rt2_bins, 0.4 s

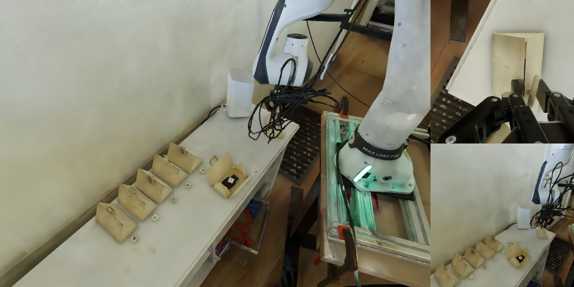R 272 -247 71, 0 0 -100, 98 18 0, 24. Camera 298 571 764, 19 -64 -75, -96 -29 0

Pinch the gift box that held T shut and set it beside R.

0 153 159 151 128 127 147 254
